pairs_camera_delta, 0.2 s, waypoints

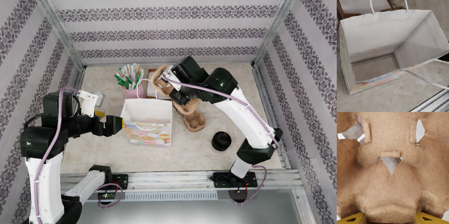R 37 -80 711, -32 -9 94, 61 -78 13, 34. L -199 21 655, 54 -16 82, 84 18 -51, 93. Camera 948, -1 -50 -87

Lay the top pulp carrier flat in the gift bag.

R: position x=-29 y=-8 z=-23 rotation rx=+7.2 ry=-3.5 rz=-1.9 grip=-4 | L: position x=+0 y=+0 z=+0 rotation rx=-0.1 ry=+0.0 rz=-0.1
